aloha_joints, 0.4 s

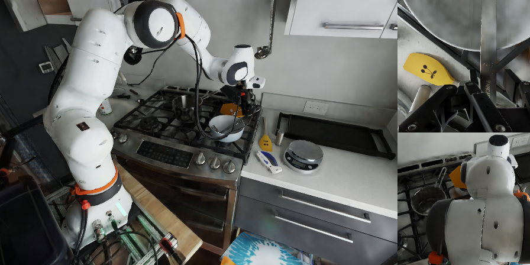R joints 0 34 -8 -98 3 143 19, 711 -101 133, 16 -9 -98, 47 89 0, 38. Camera -77 -520 656, 58 56 -59, 68 -73 -2
[0.004, 0.593, -0.144, -1.718, 0.044, 2.491, 0.328, 0.43]

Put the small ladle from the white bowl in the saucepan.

[-0.006, 0.609, -0.140, -1.713, 0.044, 2.522, 0.307, 0.44]
